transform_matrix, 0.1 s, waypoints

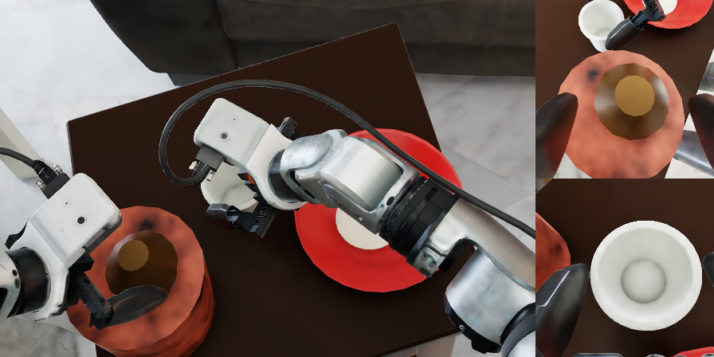R 388 12 811, 46 49 -74, 71 -70 -2, 77. L 295 120 915, 25 -58 -78, -91 -42 1, 77. Camera 4 1 1607, 43 -2 -90, -27 -96 -10
right matrix: 0.526 0.713 0.463 0.388 0.518 -0.701 0.491 0.012 0.674 -0.018 -0.738 0.811; gripper: 0.077
left matrix: 0.330 -0.909 0.253 0.295 -0.702 -0.416 -0.578 0.120 0.631 0.013 -0.775 0.915; gripper: 0.077

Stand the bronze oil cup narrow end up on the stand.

right matrix: 0.528 0.713 0.461 0.386 0.518 -0.701 0.491 0.012 0.673 -0.021 -0.739 0.810; gripper: 0.078
left matrix: 0.333 -0.907 0.256 0.296 -0.699 -0.420 -0.579 0.113 0.633 0.014 -0.774 0.889; gripper: 0.078
